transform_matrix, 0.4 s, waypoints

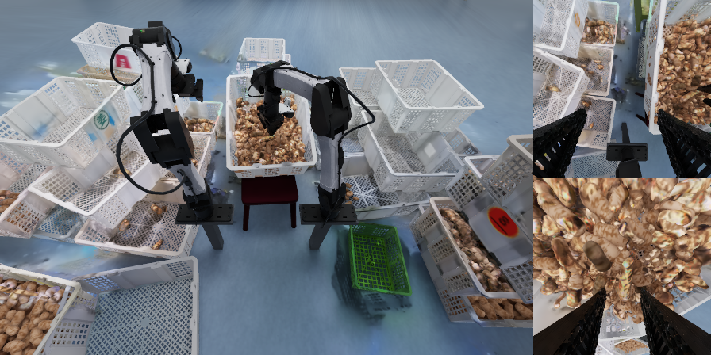R 308 -8 463, 8 5 -100, -85 -51 -10, 46. L 276 275 619, 47 -2 -88, 1 -100 2, 94. Camera -404 7 1039, 62 -1 -78, 0 -100 1
right matrix: 0.515 -0.854 0.081 0.308 -0.857 -0.512 0.054 -0.008 -0.004 -0.097 -0.995 0.463; gripper: 0.046
left matrix: 0.885 0.010 0.465 0.276 0.020 -1.000 -0.017 0.275 0.465 0.025 -0.885 0.619; gripper: 0.094

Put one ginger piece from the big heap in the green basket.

right matrix: 0.466 -0.885 -0.007 0.298 -0.885 -0.466 -0.011 -0.006 0.006 0.011 -1.000 0.426; gripper: 0.042
left matrix: 0.885 0.011 0.465 0.276 0.021 -1.000 -0.017 0.275 0.465 0.025 -0.885 0.619
